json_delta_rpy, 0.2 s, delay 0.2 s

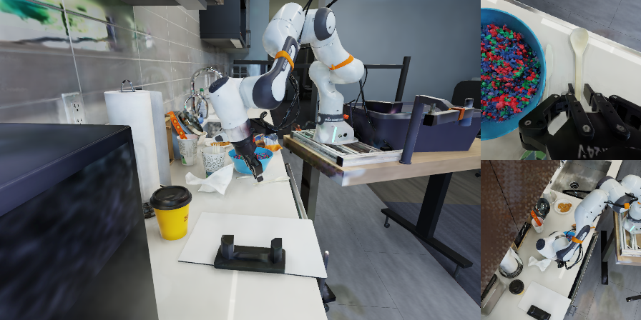R 483 347 26, -40 -8 -91, -9 100 -5, 25. Camera 750 1113 380, -24 -91 -34, -97 25 1

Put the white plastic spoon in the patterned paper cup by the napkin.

{"arm": {"position": {"x": 0.5, "y": -0.1, "z": -2.5}}}
